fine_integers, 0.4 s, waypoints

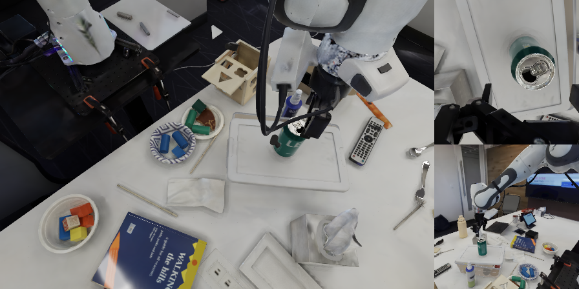R 651 166 290, 1 -2 -100, -42 91 -2, 87. Camera 693 -178 728, -30 34 -89, 74 68 1
65124,16593,28991,-6771,30585,-344,8689

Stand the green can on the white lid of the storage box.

63411,17969,31636,-5230,31130,75,8760
